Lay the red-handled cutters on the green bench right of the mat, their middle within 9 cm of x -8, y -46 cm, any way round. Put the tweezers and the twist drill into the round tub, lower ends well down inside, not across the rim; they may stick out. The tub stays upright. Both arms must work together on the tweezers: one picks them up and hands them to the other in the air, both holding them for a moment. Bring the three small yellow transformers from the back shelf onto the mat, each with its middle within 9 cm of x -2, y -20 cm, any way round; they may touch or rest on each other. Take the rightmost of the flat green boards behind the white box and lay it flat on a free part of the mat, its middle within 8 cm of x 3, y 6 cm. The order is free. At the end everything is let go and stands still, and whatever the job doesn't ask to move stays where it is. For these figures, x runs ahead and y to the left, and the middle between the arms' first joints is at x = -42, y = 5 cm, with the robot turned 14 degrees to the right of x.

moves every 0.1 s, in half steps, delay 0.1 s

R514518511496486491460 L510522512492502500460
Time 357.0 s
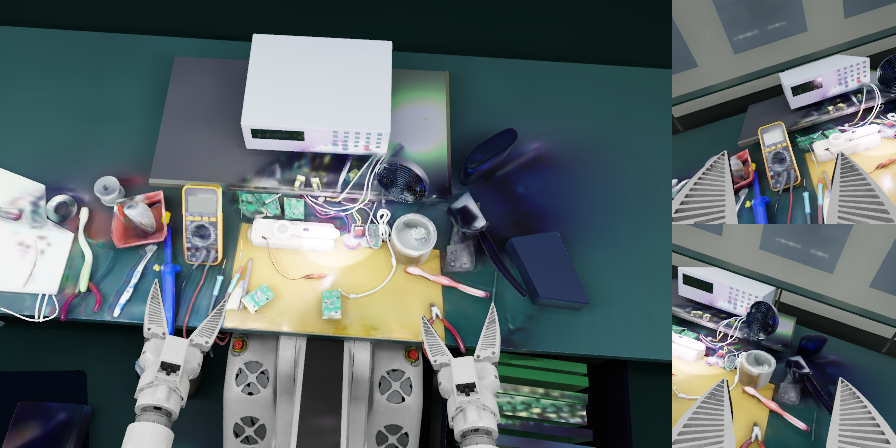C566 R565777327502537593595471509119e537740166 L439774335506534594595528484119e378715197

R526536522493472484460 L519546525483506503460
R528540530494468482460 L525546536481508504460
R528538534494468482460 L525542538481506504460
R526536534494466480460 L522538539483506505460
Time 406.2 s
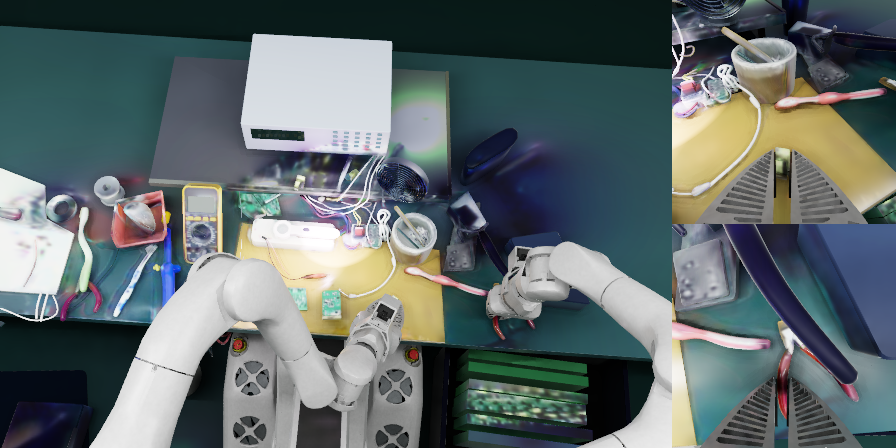C566 R598830339501600506599500486012e620697273 L541828346533571562588501452017e478695310

R500500500500500500520 L500500502500500500524
R500500500500500500518 L500500500500500500518
hold
hold
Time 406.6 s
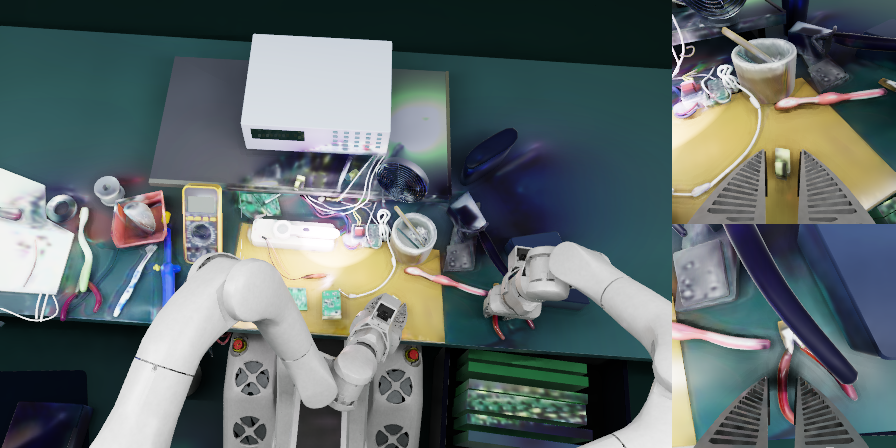C566 R598830339500600506599500486030e620697273 L541828346533571562588501452038e478694310

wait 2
R485460511502500500500 L495460497
R473420523506500501500 L489422492498500498500
R456426542512502502500 L474426515
R448454552514502501500 L461448539500496498500
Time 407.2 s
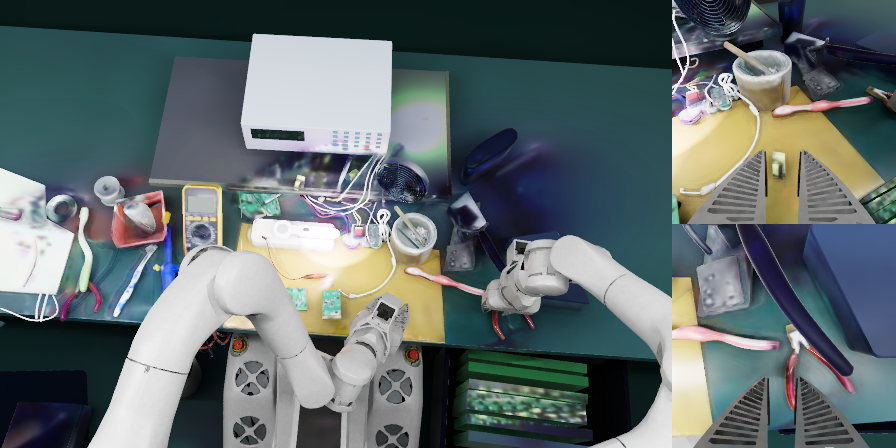C566 R595822342501600508599500486030e621694272 L541819345535571561587499451038e476688311

R444472552514502501500 L458462542498496498500
R465482531508502500500e499506506 L472476527
R463484529508502500500e499508504 L469482532498496500500
R453488529510504500500 L463486541
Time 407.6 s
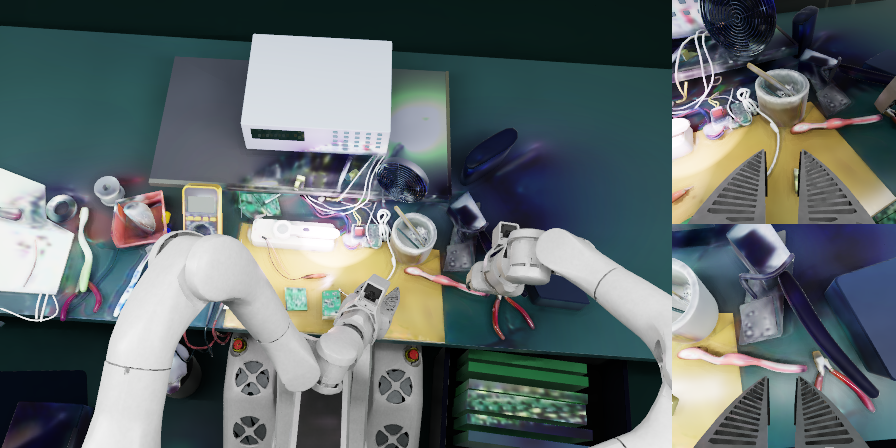C566 R586815351501599516599502485030e620693274 L535812351535571561588497452038e468680313

R443482537512502501500 L452482551498494498500
R462488525508502502500 L469488532
R461488522508502500500 L469490532
R449484530510502500500 L463490539496498499500
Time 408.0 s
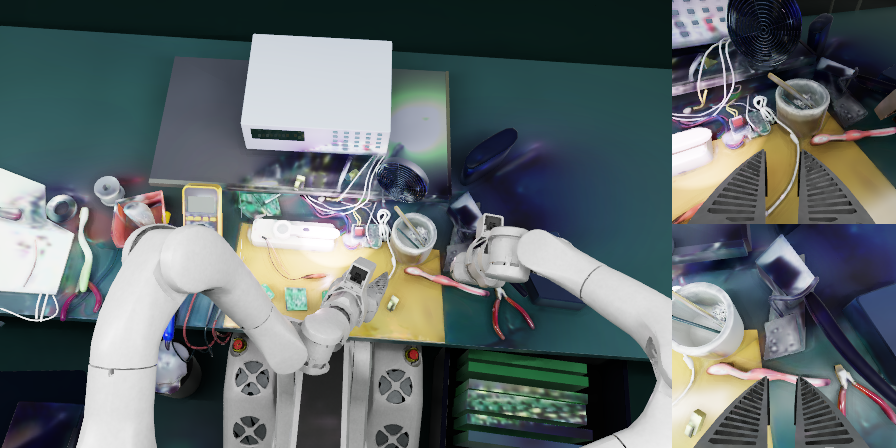C566 R578812358501597523599503484030e619693276 L529810359535571561589496454038e461677315

R437480538512502501500 L456486552496496497500
R463490523508502500500 L469488539
R459490520508502500500 L467490538
R449484528510502500500 L462492543498496498500
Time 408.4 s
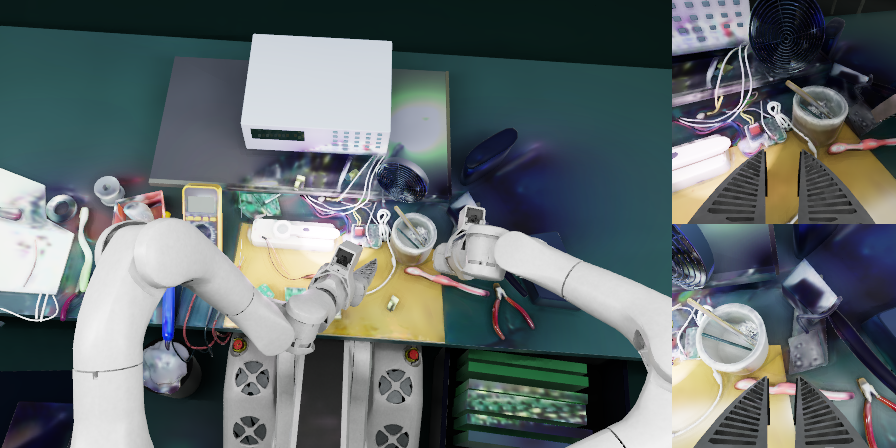C566 R568809364502595531598504482030e617692280 L523808366536571560589494455038e454673315

R438482534512502501500 L456488554496494497500
R461490520508500500500e481480525 L470492537
R459490520508500500500e478478526 L469490539e459496502
R447478536512502501500 L462492545498496498500e453498502
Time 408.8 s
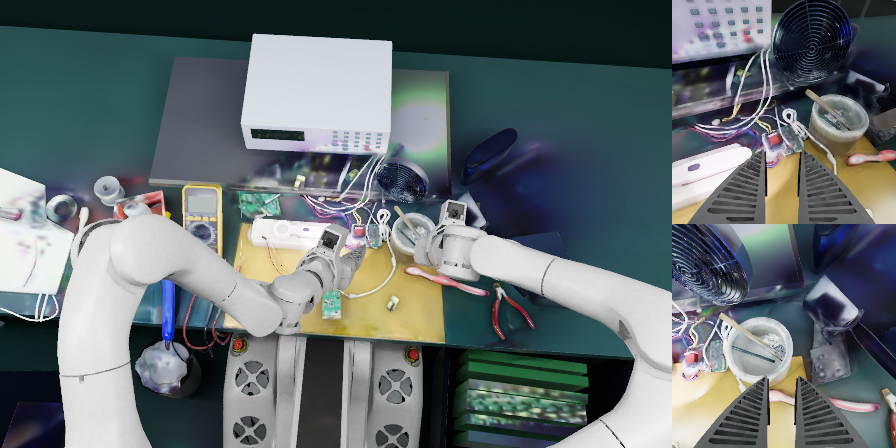C566 R559806369502593537598505482030e613691285 L517807373535572560590492456038e448671316

R436476540514502501500 L458490555499496496500
R461492518508502500500 L470492535
R459492518508502500500 L472490535498498498500
R449484530510502500500e462482537 L469490542499498496500
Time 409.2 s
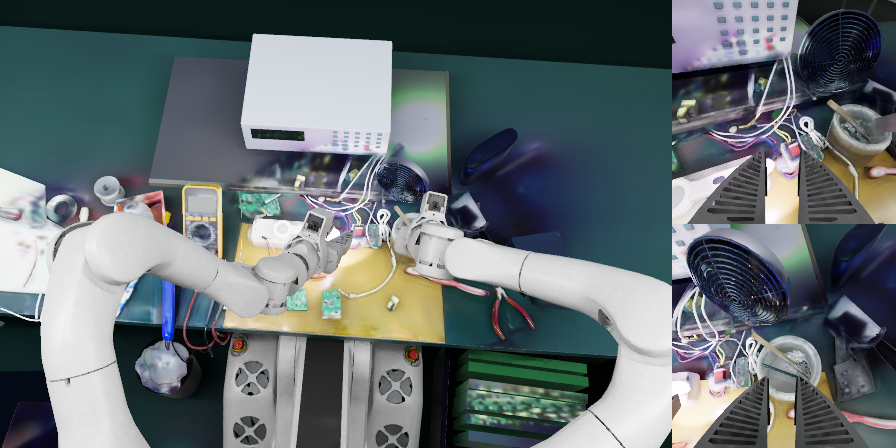C566 R549802376503589545598507481030e608689291 L511806381536572559590490458038e441671316

R438482534513502499500e452480543 L456488554499496496500
R462484527509500498500 L470490537
R460486524508500500500 L470490537498496500500e468500497
R453486531510504500500 L464492544496496497500e462504498
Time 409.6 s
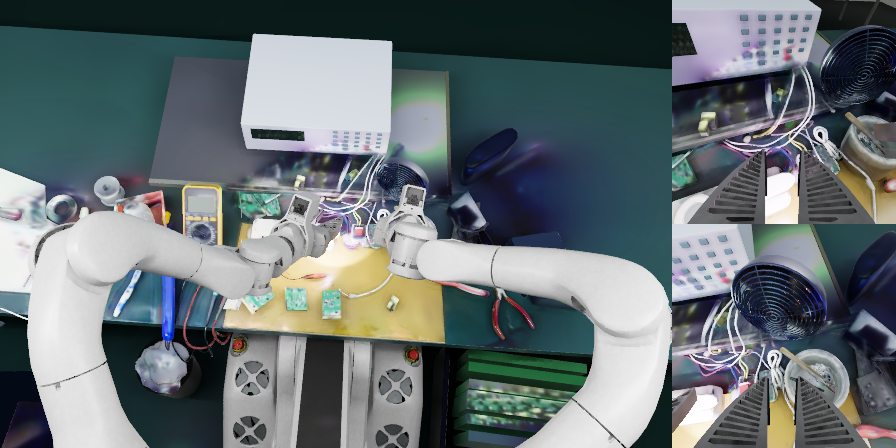C566 R539799382503586551598508480030e601687298 L505804389537572559590488459038e436670315

R441482537514504501500e447492538 L456492552499496496500
R463492523508502500500e458484526 L471494533
R462488525509500498500 L473494531498496500500
R451478537513502499500 L467492540496498497500
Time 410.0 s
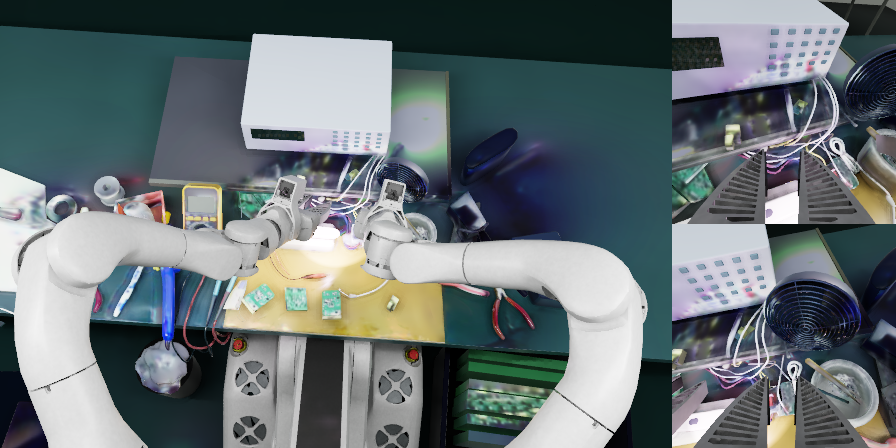C566 R530796388504582557597510479030e593686303 L498803397537572559591486461038e430671315

R440478541515502499500 L458488553497496495500e470506498
R463490523508502500500 L468492536e476508497
R467500532508502500500 L470496535
R463502551510502500500e448510524 L467494542498498498500
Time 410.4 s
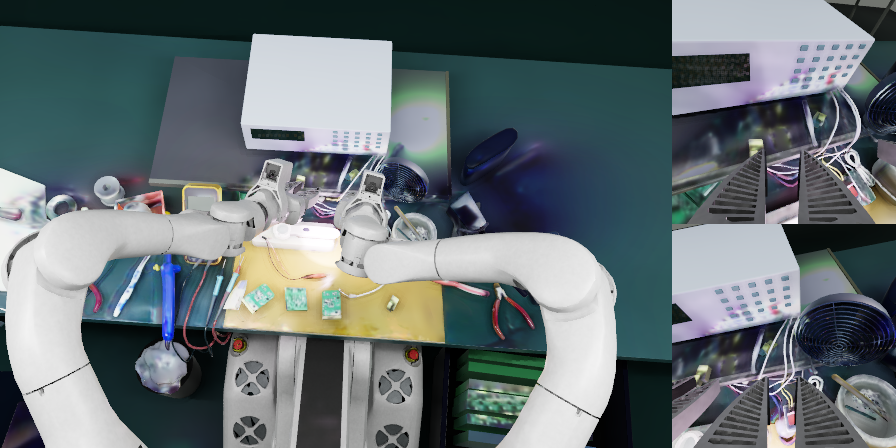C566 R521792394505577563597511479030e585688308 L492801405537572559591484462038e427671314

R458504555513502499500e442514525 L459492549
R475504533508500500500 L471496529498496498500
R493516525 L488500510e488506499
R506520530
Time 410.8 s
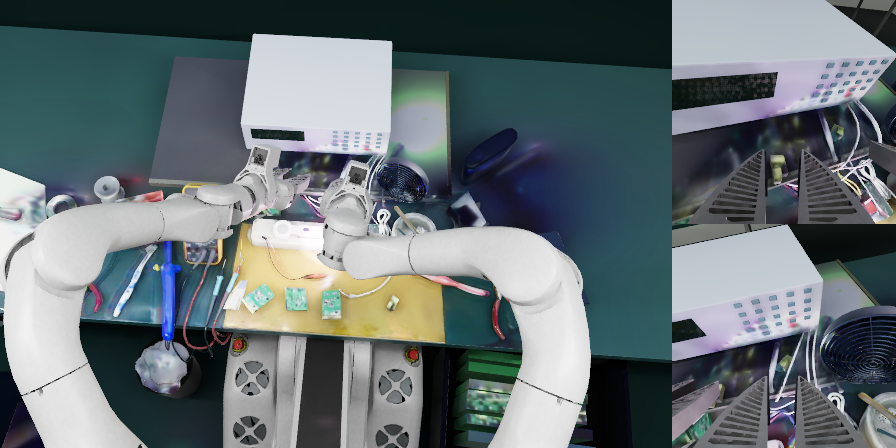C566 R515793403506573568597513478030e577690311 L487800412538571559591482463038e426672314

R508524528 L496502501
R510522520
R506518518
R505514513502500498500
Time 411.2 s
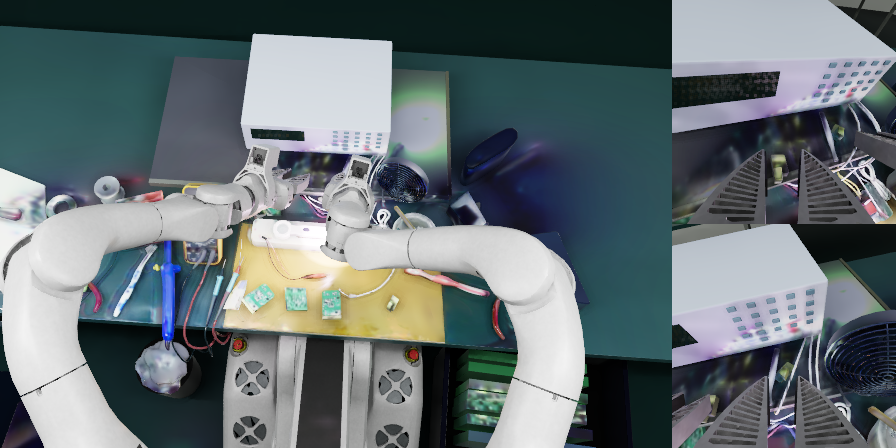C566 R516796408506573568597513478030e576694312 L486800412538572559591482464038e425673314

R506512511
R504510509
R506508511
R504510509
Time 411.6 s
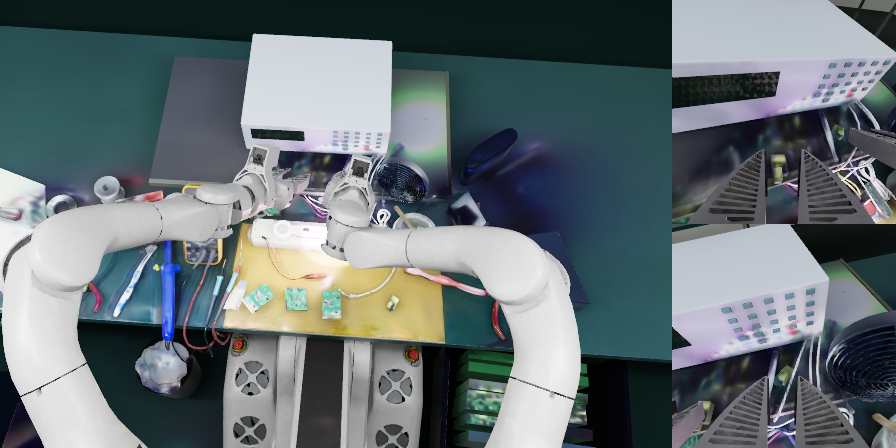C566 R516798409506572569597513478030e575695312 L486800412538572559591482464038e425673314

R504510509
R505508507
R503506505
R504504503
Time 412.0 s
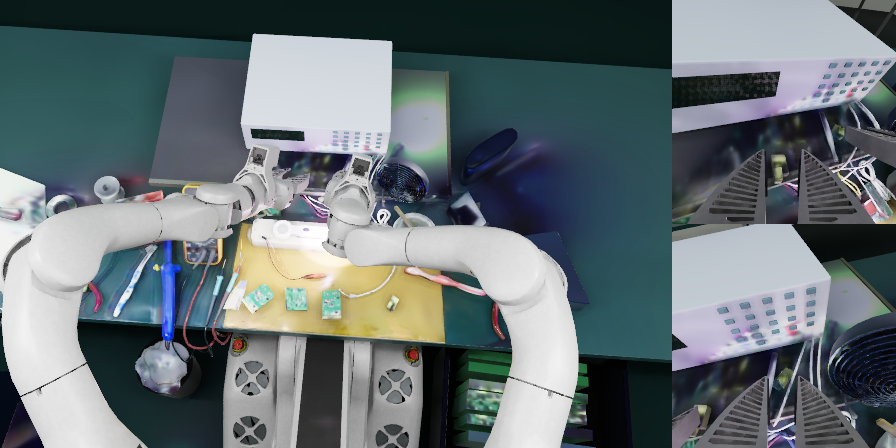C566 R517799411506572569597513478030e575697312 L486800412538572559591482464038e424673314

hold
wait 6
R502510511500500500494 L500510500
R501518516500500500494 L502518502
R501520516 L504520503500498500500
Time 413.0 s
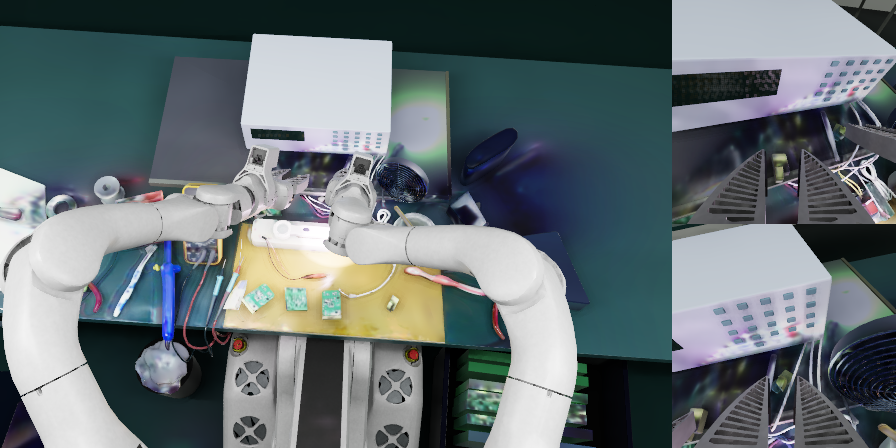C566 R517801413506572569597513478026e574698312 L486801412537572559592482464038e425674315

R499518512 L508516502
R500514510 L506512501
R498512508 L504510501
R499510506 L504508501
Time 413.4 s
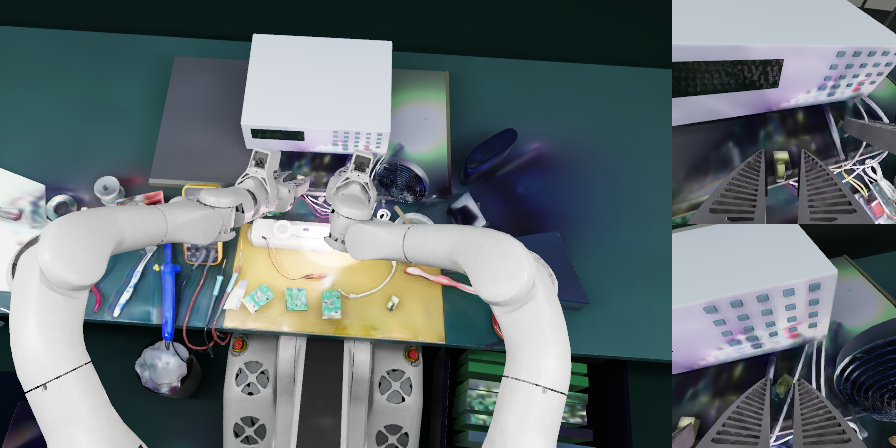C566 R518804415506572569597513478024e573700313 L486804412537572559592482465038e426676316

R499510506 L504506501
R499510506 L504506503
R499510506 L505508503
R499508504 L506508501
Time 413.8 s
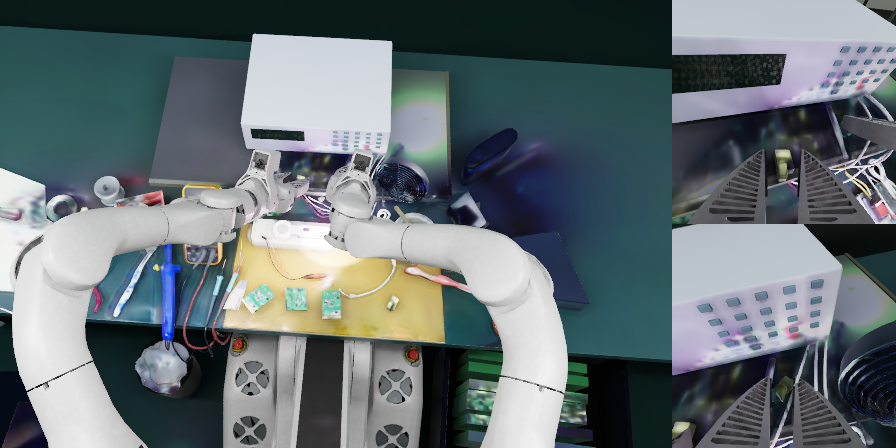C566 R518805417506572569597513478024e572702313 L486806412536572559592482465038e426677316

L506504501
L506500501
L506498499
L504498499
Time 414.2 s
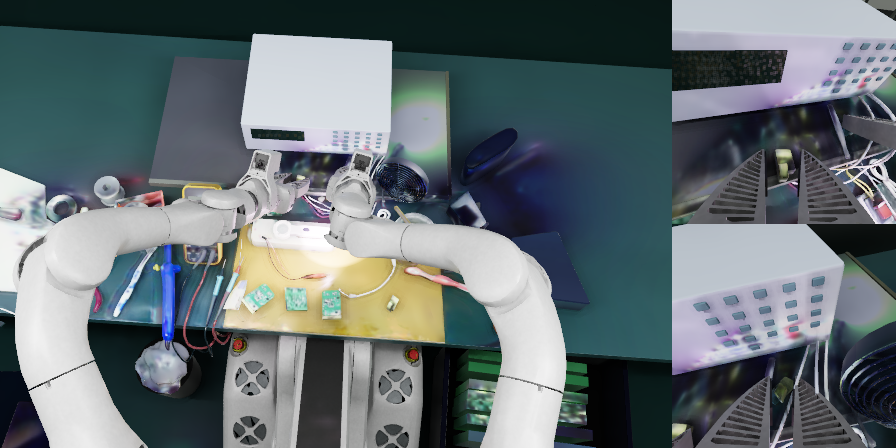C566 R518806417506572569597513478024e572703313 L487807413537572559592482465038e427678316

L504498499
L504498499
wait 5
R500500500500502498475 L500500500500498500471
R500500500500502498475 L500500500500498500471
R502500498500502500488 L498500500500498502487
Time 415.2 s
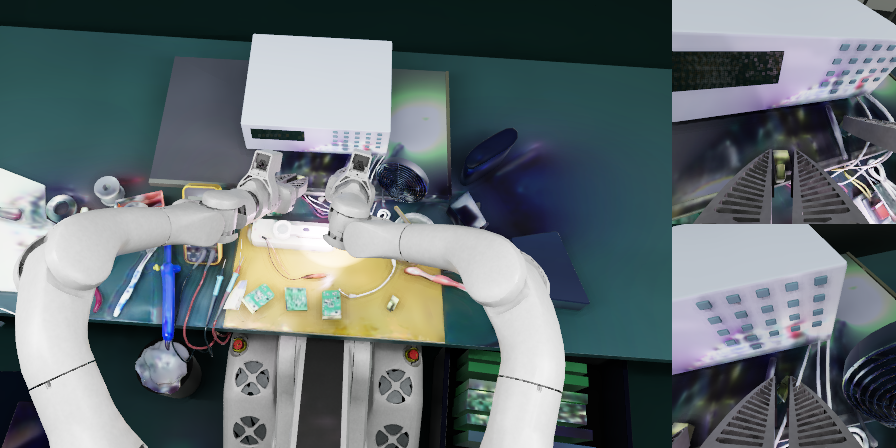C566 R517806417506572569597512478012e571703313 L487806412537572559592482465020e427678316

R504498501500502500488 L500500502500500502491
R502498500500500500488 L500500500500500500491
L498500500500500500491
R501470467500498500490 L505474478500504500490
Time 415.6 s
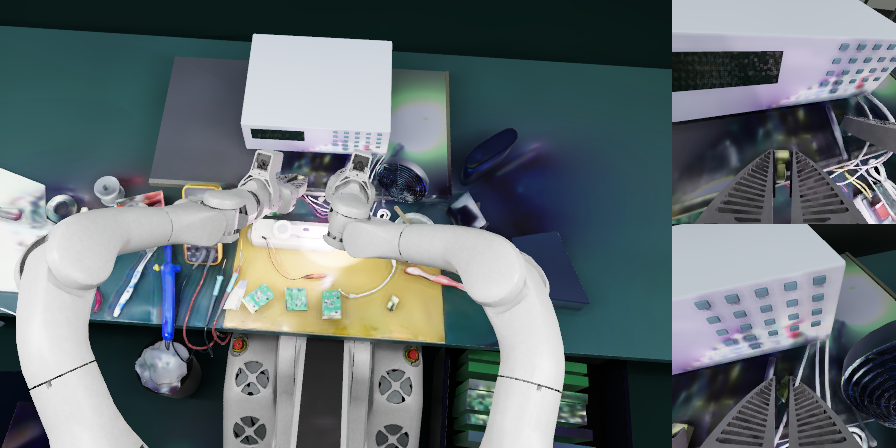C566 R518806417507572569597512478012e571703313 L487806412536572559592482465018e427678316

R501444435500496500490 L514448454500508500490
R514452433502484500490 L526460446500512500490
R528476445504476501490 L534486444502516500490
R530492455502478500490 L531504449502514500490e480502496
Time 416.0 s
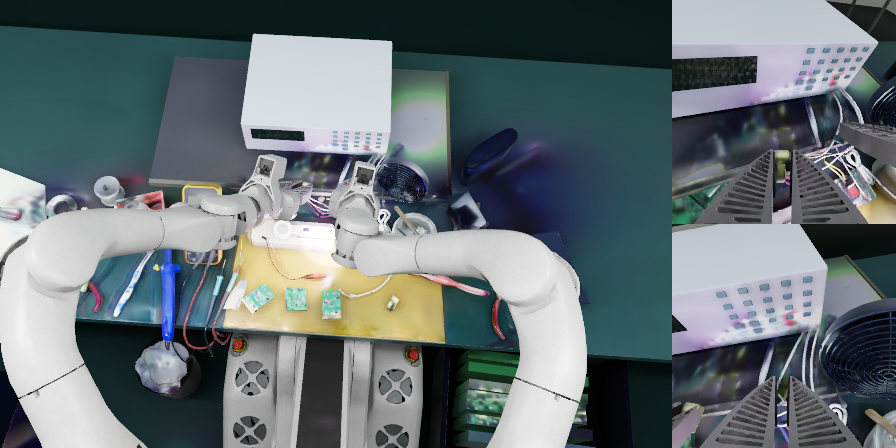C566 R519801405502572569598511486012e580694310 L491801404540572556590482460018e424672314

R527496459502478502490 L533508448500514500490e478508495
R530500455500474502490 L535514442498516500490
R527502457500478500490 L530516445498514502490
R527498461502478500490e560490457 L532512445500514502490
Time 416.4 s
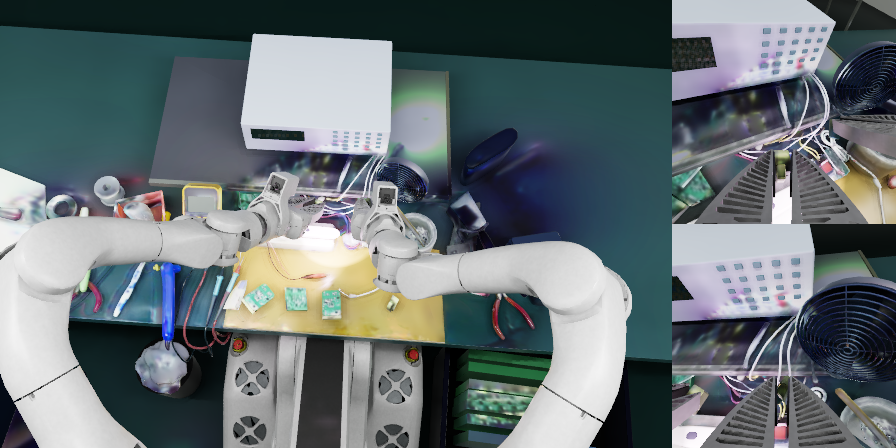C566 R525803395490572568599512502012e593688303 L498802393546572552585482451018e421672313

R526502452502474502490e566492448 L537512442502518500490
R532506456500478502490 L535510448502516500490e490510500
R527502459500478502490 L536510446500516500490e489512502
R528500455500474500490 L536516438498516502490
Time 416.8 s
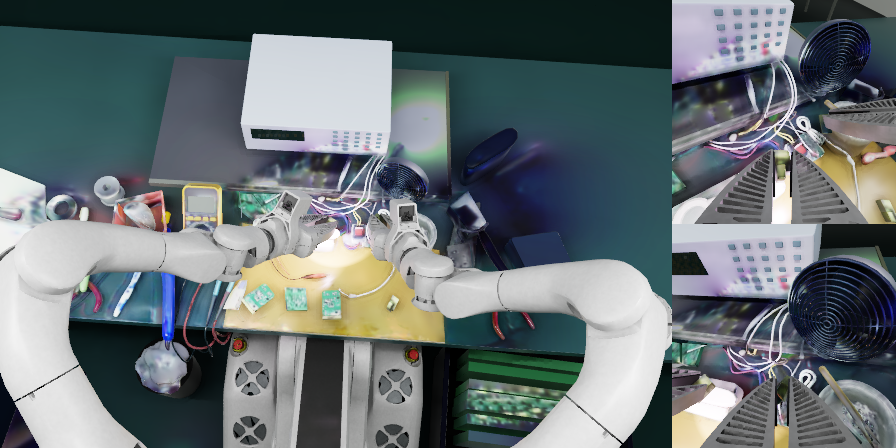C566 R531804386478572566597512519012e604687295 L506803383551572548579482442018e421673313

R527500459500478500490e553506444 L530516443500514502490
R524498462502478500490e557518434 L534514444500516500490
R533508452500476502490 L539514441500516500490
R532508456500480502490 L536514444500516500490e497516504
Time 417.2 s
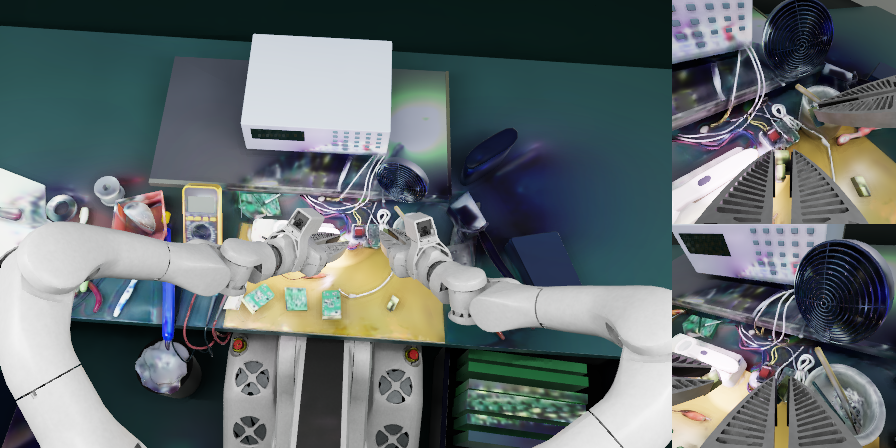C566 R536806376467572561592512536012e613687284 L512806372555572542573482434018e421674314

R530498463502478500490e541520433 L537514442500516500490e495518505
R531500458502474500490e543530423 L533518440500516502490
R536506463500480502490 L530516443500514502490
R534506462500480500490 L535514442500516500490
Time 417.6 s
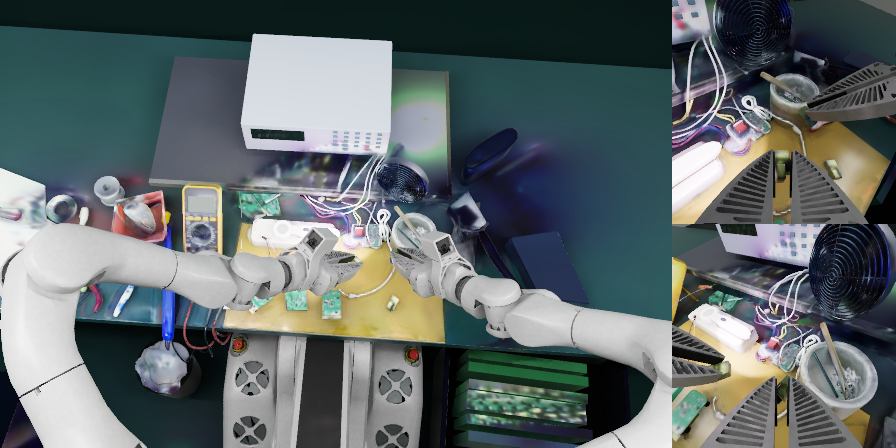C566 R541808366456572554585512552012e621690271 L520808361559572536566482427018e422676315

R533504458502476500490e522528435 L539514439500518500490
R530502465502478500490e522538433 L536514444500516500490e505518507
R536516465500484500490 L530526447500514500490e502532509
R533528460500480500490 L519544447500512502490
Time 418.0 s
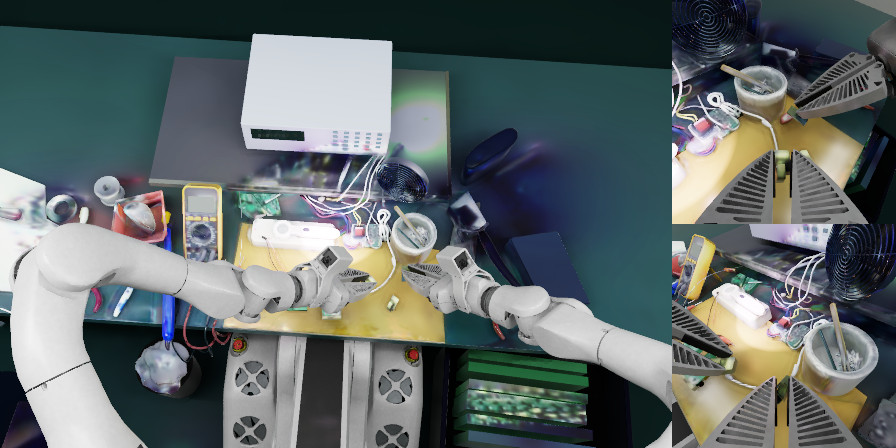C566 R547811357448572546575512565012e625695260 L527810351563571530558482420018e425679316

R531532461502482500490e506542460 L517546450500510502490
R523536476502490500490e505550466 L509542469500506500490
R516544481 L499540485
R510544482 L496536491
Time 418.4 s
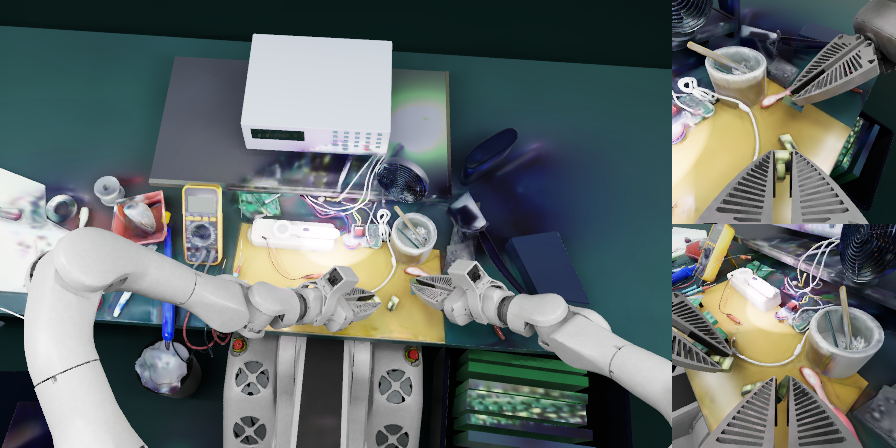C566 R552815352444571542568511573012e626700254 L530817343564572526553482417018e426685318

R507534487498498500490 L497528493e493530503
R506526493e499526494 L497524495500502500490e492526500
R504520493e500526490 L493522496
R508526481 L495518495
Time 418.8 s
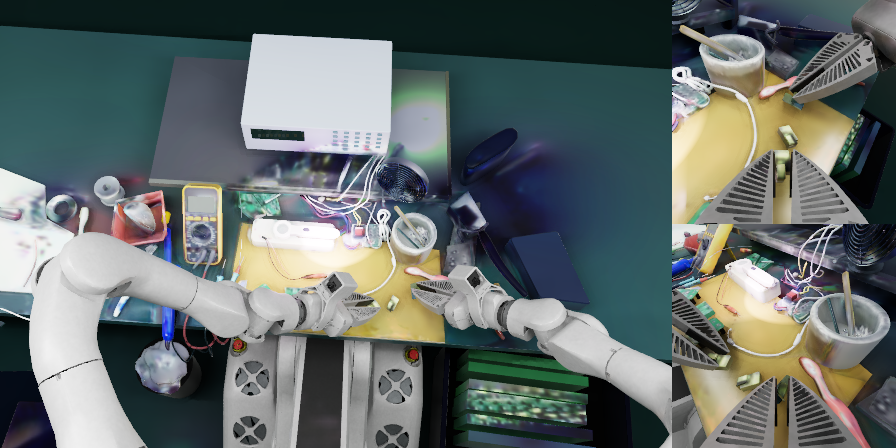C566 R553821351443571541567511573012e626704255 L529823342565572526553482417018e426690319

R506518489 L496514497
R503510496 L498512500
R500508498 L498510500
R500508500 L498510498
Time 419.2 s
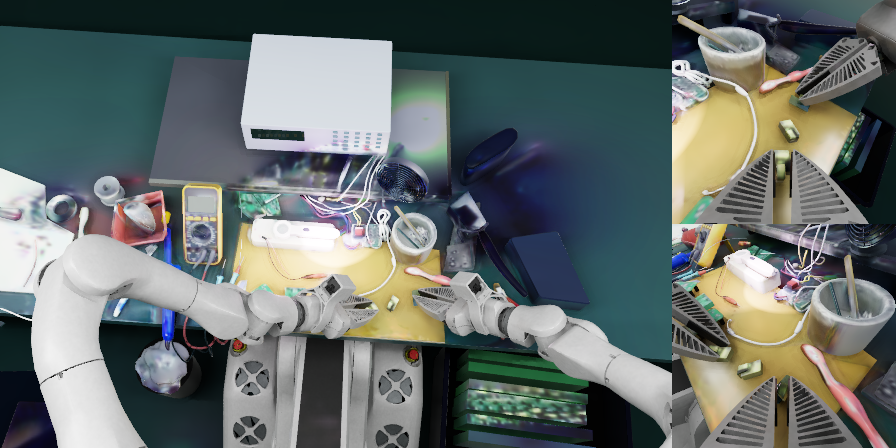C566 R554825349444572540568512572012e626706254 L529825341565572525553481417018e426692319

R500510500 L498512500
R500508500 L500510500
R502504502e498510498 L500506500
R501500504e499510496
